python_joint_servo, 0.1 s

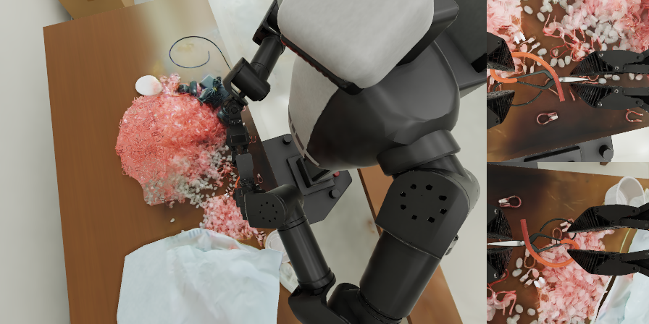R joints 12 -38 33 -134 15 45 49, 238 -33 104, 11 63 -77, 98 -18 0, 8. L joints -40 46 -78 -137 -7 73 -54, 250 55 120, -6 -31 -95, -98 17 0, 21. Camera 299 184 943, -9 -27 -96, -95 31 0
right.servo_j([0.218, -0.668, 0.567, -2.334, 0.259, 0.777, 0.862])
right.gripper.move(0.008)
left.servo_j([-0.695, 0.797, -1.358, -2.399, -0.123, 1.276, -0.940])
left.gripper.move(0.021)

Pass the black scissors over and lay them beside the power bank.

right.servo_j([0.267, -0.675, 0.527, -2.358, 0.247, 0.782, 0.836])
right.gripper.move(0.000)
left.servo_j([-0.724, 0.801, -1.351, -2.442, -0.117, 1.320, -0.969])
left.gripper.move(0.022)
